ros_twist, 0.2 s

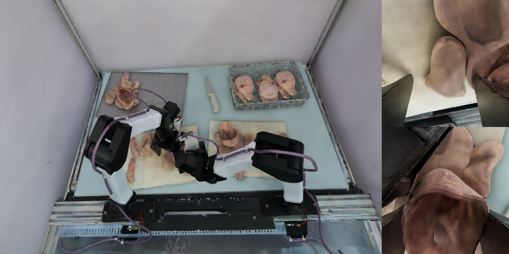R 210 68 27, 76 31 -57, 36 -93 -2, 76. L 232 158 25, -2 -8 -100, -32 -94 8, 76. Camera -200 16 931, 53 4 -85, -2 -100 -6

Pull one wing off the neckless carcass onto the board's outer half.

right_twist: {linear: {x: 0.000, y: 0.000, z: 0.000}, angular: {x: 0.00, y: 0.00, z: 0.00}}
right_gripper: {position: 0.054}
left_twist: {linear: {x: 0.000, y: 0.000, z: 0.000}, angular: {x: 0.00, y: 0.00, z: 0.00}}
left_gripper: {position: 0.076}
